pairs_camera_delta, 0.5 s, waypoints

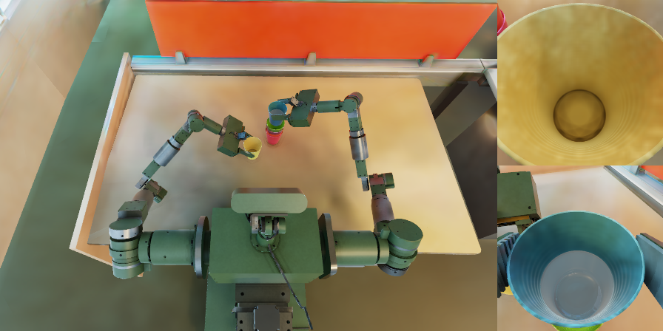R 120 -226 1205, -83 -5 56, 35 -83 44, 78. L 16 -76 1269, 79 39 48, -15 88 -46, 74. Camera 1197, 1 -46 -89

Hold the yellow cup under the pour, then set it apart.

R: position x=+0 y=+0 z=+0 grip=-13 | L: position x=-59 y=-17 z=+17 rotation rx=-0.6 ry=-1.1 rz=-1.2 grip=-14
